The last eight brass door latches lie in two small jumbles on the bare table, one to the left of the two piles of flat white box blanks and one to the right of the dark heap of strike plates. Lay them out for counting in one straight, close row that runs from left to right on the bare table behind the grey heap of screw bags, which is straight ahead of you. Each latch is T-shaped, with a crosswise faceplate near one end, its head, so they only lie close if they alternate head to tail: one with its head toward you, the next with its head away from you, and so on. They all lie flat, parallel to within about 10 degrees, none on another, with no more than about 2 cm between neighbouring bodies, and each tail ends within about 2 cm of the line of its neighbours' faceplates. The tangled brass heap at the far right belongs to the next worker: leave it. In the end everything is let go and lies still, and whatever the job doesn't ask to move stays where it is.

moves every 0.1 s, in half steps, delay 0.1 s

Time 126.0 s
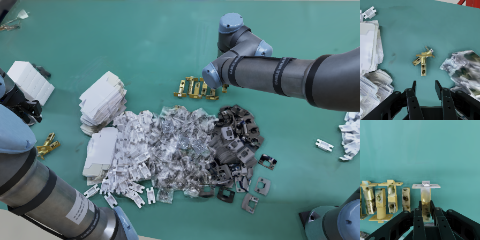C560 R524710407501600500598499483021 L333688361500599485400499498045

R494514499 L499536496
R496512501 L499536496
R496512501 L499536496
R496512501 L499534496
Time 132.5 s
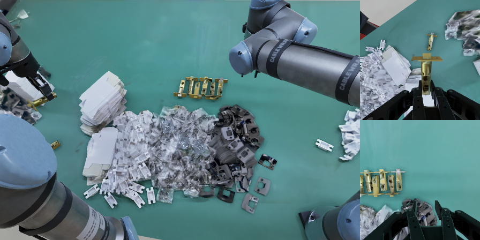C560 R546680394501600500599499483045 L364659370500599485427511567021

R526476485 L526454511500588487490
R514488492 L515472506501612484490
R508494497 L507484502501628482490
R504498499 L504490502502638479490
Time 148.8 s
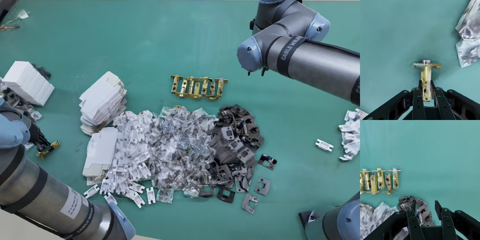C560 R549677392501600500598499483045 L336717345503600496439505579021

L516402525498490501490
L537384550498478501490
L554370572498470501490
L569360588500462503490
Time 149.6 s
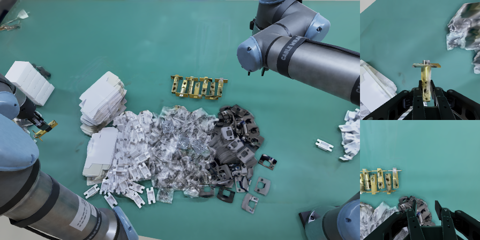C560 R549677392501600500598499483045 L346691359503600496424505565021

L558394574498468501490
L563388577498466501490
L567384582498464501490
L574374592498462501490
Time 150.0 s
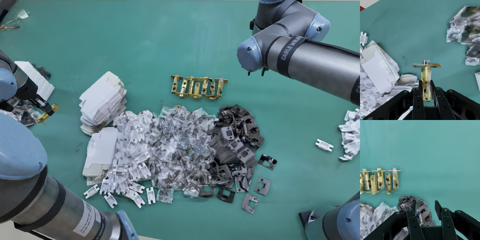C560 R549677392501600500598499483045 L353679367503600496417505555021

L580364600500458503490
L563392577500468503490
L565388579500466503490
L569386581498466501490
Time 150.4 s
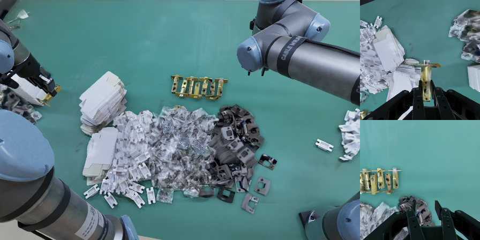C560 R549677392501600500598499483045 L361665378503600496409504541021

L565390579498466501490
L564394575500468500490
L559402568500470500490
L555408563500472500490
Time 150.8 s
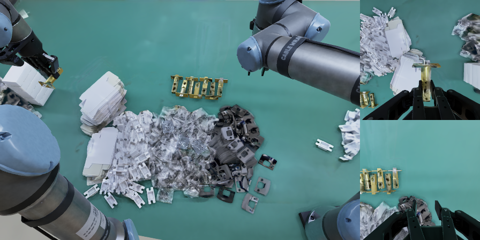C560 R549677392501600500598499483045 L369651388503600496404504526021

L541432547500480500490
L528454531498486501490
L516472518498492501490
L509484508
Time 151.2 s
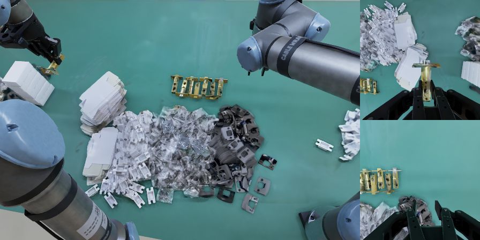C560 R549677392501600500598499483045 L374644394504600496402504519021

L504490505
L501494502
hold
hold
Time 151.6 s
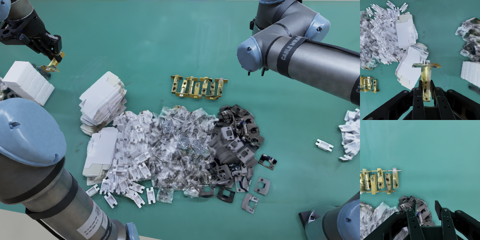C560 R549677392501600500598499483045 L374642394503600496402504518021

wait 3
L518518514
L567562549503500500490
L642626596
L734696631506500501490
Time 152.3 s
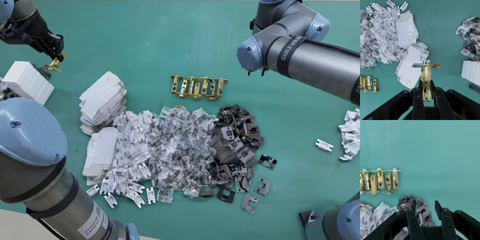C560 R549677392501600500598499483045 L377644397503600496402504518021

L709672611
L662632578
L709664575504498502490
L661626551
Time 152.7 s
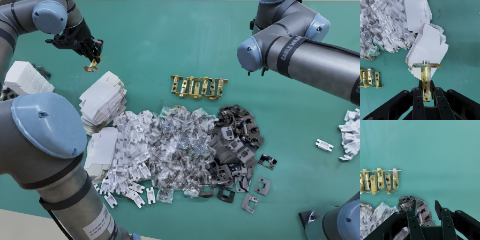C560 R549677392501600500598499483045 L400664410502600498402503518021

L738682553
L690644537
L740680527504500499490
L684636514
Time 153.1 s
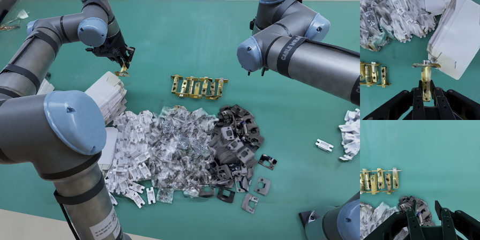C560 R549677392501600500598499483045 L424682417502600499401502517021

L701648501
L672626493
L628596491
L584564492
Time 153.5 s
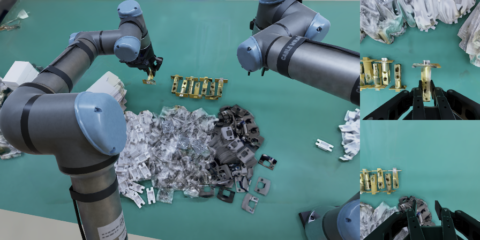C560 R549677392501600500598499483045 L448699418502600501402502517021

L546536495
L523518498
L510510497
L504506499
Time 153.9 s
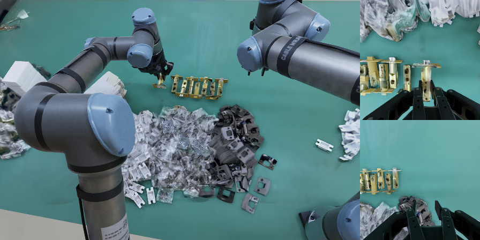C560 R549677392501600500598499483045 L456705417502600501402502517021

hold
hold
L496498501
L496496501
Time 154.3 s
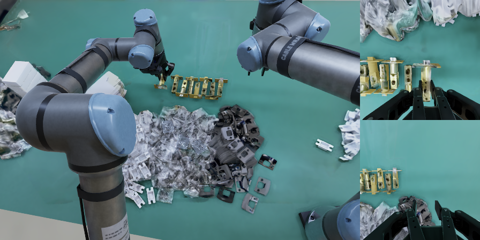C560 R549677392501600500598499483045 L456705417502600501402502517021

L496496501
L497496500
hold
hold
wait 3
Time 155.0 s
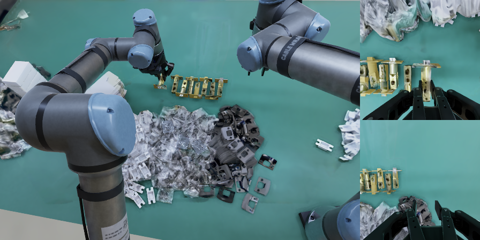C560 R549677392501600500598499483045 L456705417502600501402502517021

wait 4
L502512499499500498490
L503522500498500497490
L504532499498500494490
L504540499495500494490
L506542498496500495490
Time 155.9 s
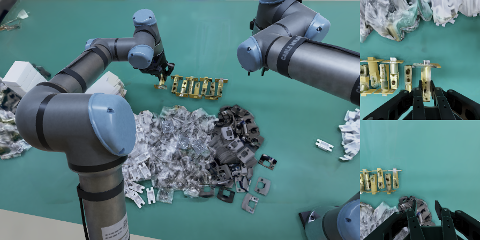C560 R549677392501600500598499483045 L456706417503600500402503517021

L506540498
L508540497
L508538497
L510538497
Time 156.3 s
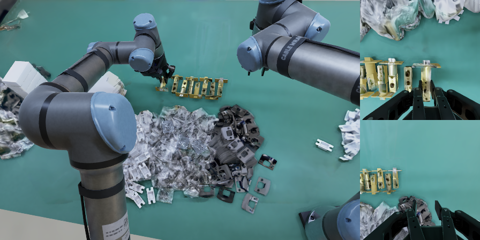C560 R549677392501600500598499483045 L457710417505600499402505517021

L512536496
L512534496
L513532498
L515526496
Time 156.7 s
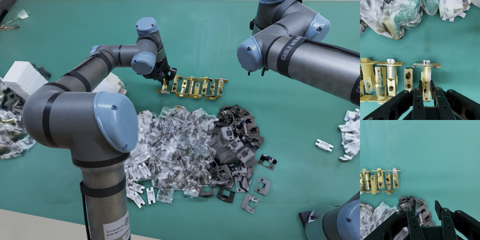C560 R549677392501600500598499483045 L458714417505600499402505517021

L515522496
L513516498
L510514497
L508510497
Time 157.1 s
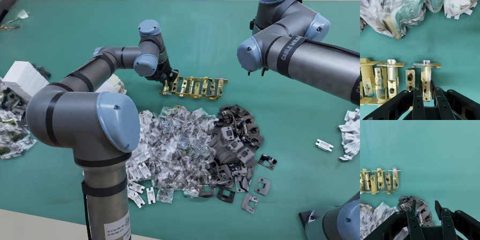C560 R549677392501600500598499483045 L460716417505600499402505517021

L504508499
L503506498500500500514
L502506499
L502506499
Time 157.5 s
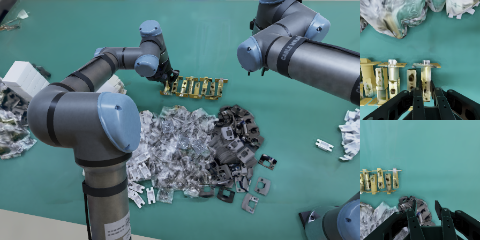C560 R549677392501600500598499483045 L461717416505600499402505517021

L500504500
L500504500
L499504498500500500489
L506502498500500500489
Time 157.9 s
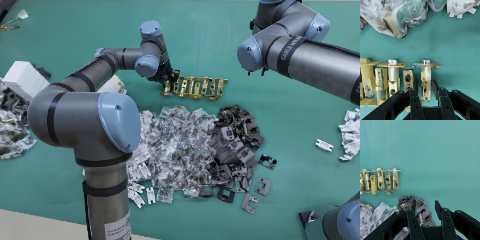C560 R549677392501600500598499483045 L461717416505600499402505517034

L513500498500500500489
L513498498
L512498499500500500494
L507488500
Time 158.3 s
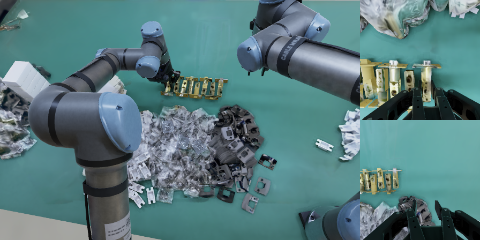C560 R549677392501600500598499483045 L462718416505600499402505517023

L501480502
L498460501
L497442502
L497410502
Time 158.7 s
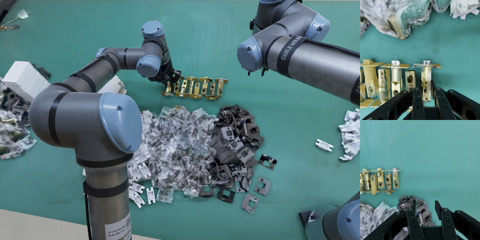C560 R549677392501600500598499483045 L462716416505600499402505517023

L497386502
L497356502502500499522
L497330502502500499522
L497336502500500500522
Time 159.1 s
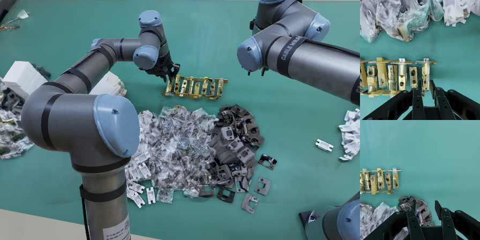C560 R549677392501600500598499483045 L462704416505600499402505517023

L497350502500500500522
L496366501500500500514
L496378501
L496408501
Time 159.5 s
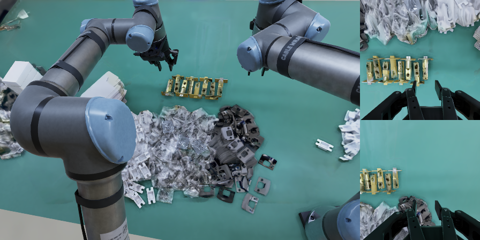C560 R549677392501600500598499483045 L462687416505600498402505517045

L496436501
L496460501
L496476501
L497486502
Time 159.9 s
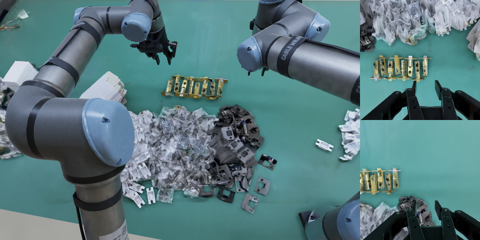C560 R549677392501600500598499483045 L462678416505600498402505517045

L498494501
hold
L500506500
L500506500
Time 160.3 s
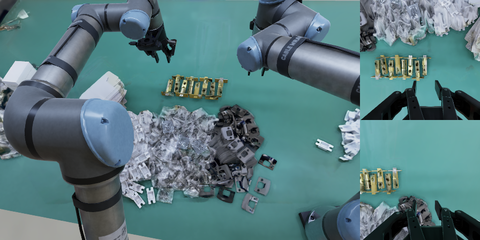C560 R549677392501600500598499483045 L462676416505600499402505517045

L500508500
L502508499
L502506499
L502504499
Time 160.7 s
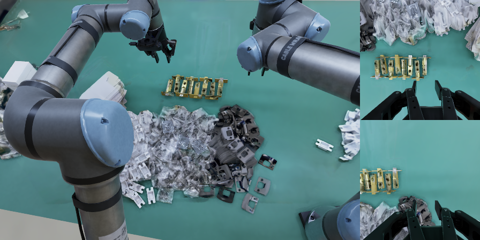C560 R549677392501600500598499483045 L462677416505600499402505517045

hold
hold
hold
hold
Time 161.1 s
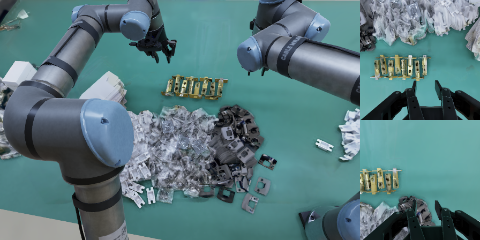C560 R549677392501600500598499483045 L462677416505600499402505517045

hold
hold
hold
hold
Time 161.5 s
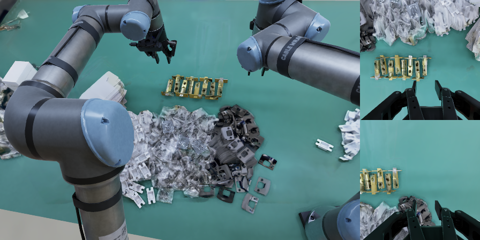C560 R549677392501600500598499483045 L462677416505600499402505517045

hold
hold
hold
hold
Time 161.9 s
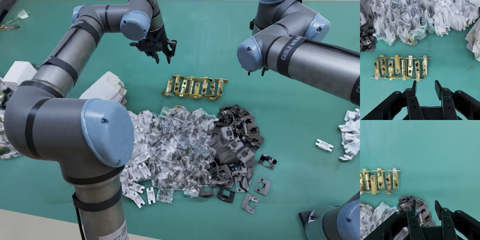C560 R549677392501600500598499483045 L462677416505600499402505517045

done
